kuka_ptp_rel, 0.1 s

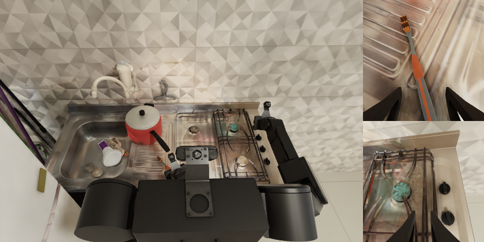R joints -30 36 18 -77 -47 -7 49, 587 -364 270, 74 9 -66, 1 -99 -14, 19. L joints 0 8 -37 92 -16 61 -60, 365 71 149, 60 28 -75, 44 -90 2, 57. Camera -188 34 1092, 69 0 -72, -1 -100 0

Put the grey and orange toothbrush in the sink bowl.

R: GRIP(20.2)
L: PTP_REL {A1 -0.15, A2 0.00, A3 0.05, A4 -0.26, A5 1.04, A6 0.13, A7 1.10}
L: GRIP(58.2)
